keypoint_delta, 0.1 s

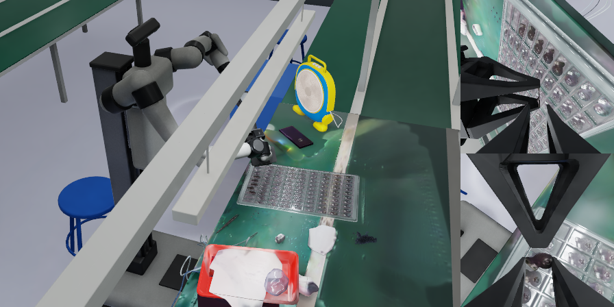R 116 1210 1710, -17 76 63, 97 0 26, 26. L 106 1192 1743, 20 66 -73, -17 75 63, 15. Camera 1285, 0 56 83, 100 0 0

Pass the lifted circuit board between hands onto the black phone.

R500500500506499503493499500 L500501497500506506502499500
